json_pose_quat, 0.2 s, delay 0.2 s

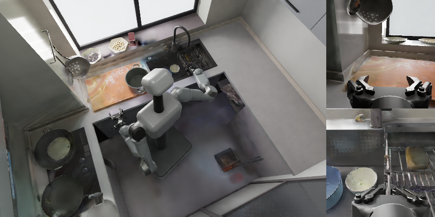R 350 -749 -23, 72 -26 -64, -34 -94 0, 11. L 415 194 173, 95 -19 -24, -19 -98 3, 89. Camera -395 335 1776, 28 -27 -92, -69 -72 0
{"right": {"position": [0.350, -0.749, -0.023], "rotation": [0.073, 0.891, -0.159, 0.418], "gripper": 0.011}, "left": {"position": [0.415, 0.194, 0.173], "rotation": [0.069, 0.784, -0.066, 0.614], "gripper": 0.089}}

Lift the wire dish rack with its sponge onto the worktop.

{"right": {"position": [0.344, -0.766, 0.001], "rotation": [0.072, 0.891, -0.159, 0.418], "gripper": 0.000}}
